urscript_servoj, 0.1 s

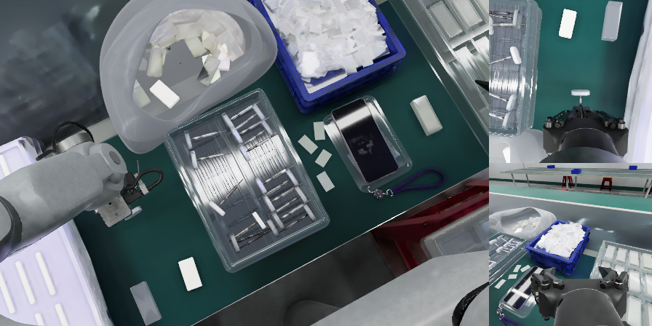R joints 83 -73 -86 115 5 -29 -79, 300 -449 216, 75 34 -57, 41 -91 0, 89. L joints 130 70 -44 -99 11 -13 19, 415 235 56, 0 0 -100, -10 100 0, 5. Camera 170 102 1144, 18 -9 -98, -46 -89 0
servoj([1.4548, -1.2675, -1.5019, 2.0105, 0.0907, -0.4990, -1.3837]) # right
rq_move(0) # right
servoj([2.2749, 1.2143, -0.7689, -1.7202, 0.1869, -0.2237, 0.3259]) # left
rq_move(242) # left

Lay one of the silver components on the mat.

servoj([2.2846, 1.2132, -0.7527, -1.7083, 0.2422, -0.2379, 0.2963]) # left
rq_move(255) # left
